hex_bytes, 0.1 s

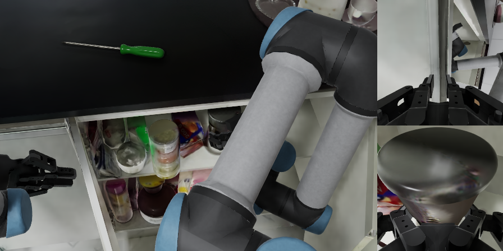R 105 1007 720, -40 60 69, 86 -1 50, 74. L -249 733 405, 85 48 21, 45 -88 17, 20. Camera 696, 0 81 59, 100 0 0

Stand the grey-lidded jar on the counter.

7F38027BB74580787F9A6800800800800800800C54
